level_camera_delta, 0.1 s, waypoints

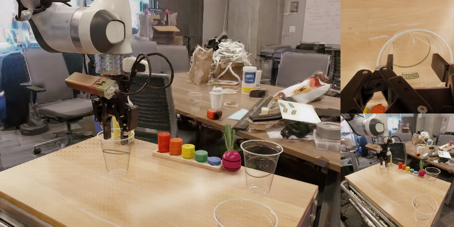R -138 288 781, 0 100 0, -82 0 58, 56. Camera 384, 0 27 96, 100 0 0

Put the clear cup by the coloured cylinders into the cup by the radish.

R499507500499501500499
